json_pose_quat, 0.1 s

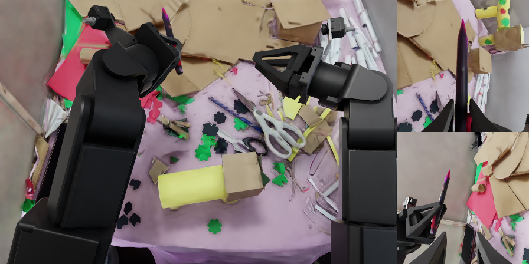R 609 -86 192, 48 85 -21, 17 -32 -93, 28. L 630 62 199, 71 -47 -53, 23 -55 80, 15. Camera 288 38 657, 38 -3 -92, -1 -100 3
{"right": {"position": [0.609, -0.086, 0.192], "rotation": [0.578, -0.773, 0.078, -0.249], "gripper": 0.028}, "left": {"position": [0.630, 0.062, 0.199], "rotation": [0.384, 0.828, 0.280, 0.299], "gripper": 0.015}}

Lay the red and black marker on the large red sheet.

{"right": {"position": [0.581, -0.105, 0.165], "rotation": [0.490, -0.835, -0.007, -0.250], "gripper": 0.034}, "left": {"position": [0.641, 0.097, 0.180], "rotation": [0.254, 0.865, 0.297, 0.316], "gripper": 0.012}}
